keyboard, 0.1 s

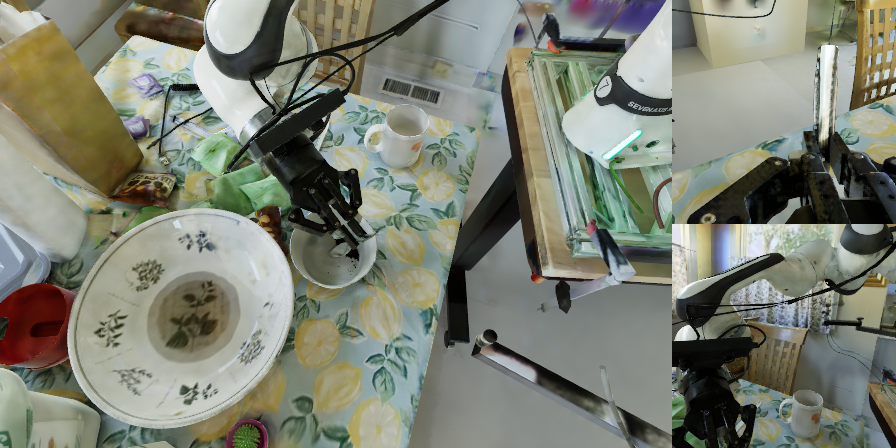R 36 481 221, 63 29 -72, -75 -1 -66, 15. Camera 621, 1 89 45, 100 -1 0

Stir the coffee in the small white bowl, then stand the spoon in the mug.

> a5 s4 x15
